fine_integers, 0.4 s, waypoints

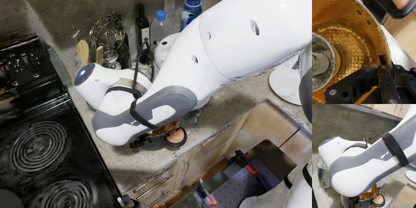R 397 188 110, -26 -32 -91, -74 67 -3, 5. Camera 101 348 784, 49 -32 -81, -55 -83 0
39703,18788,10961,11027,-25202,2754,498

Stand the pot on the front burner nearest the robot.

39959,22701,17448,7261,-26561,2442,0
